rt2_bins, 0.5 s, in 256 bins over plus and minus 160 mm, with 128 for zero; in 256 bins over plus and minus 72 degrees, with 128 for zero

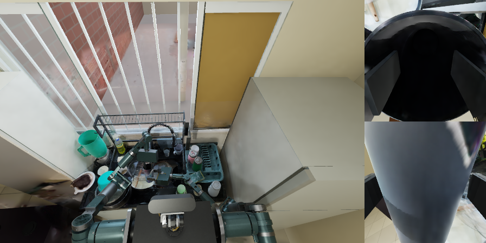R 383 190 386, 15 98 -8, 86 -17 -48, 80. L 415 201 434, -50 1 -87, -19 -98 9, 48. Camera -73 -21 1544, 65 -4 -76, -6 -100 1

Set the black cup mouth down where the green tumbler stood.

0 129 132 128 128 128 128 0 127 124 129 128 128 128 54
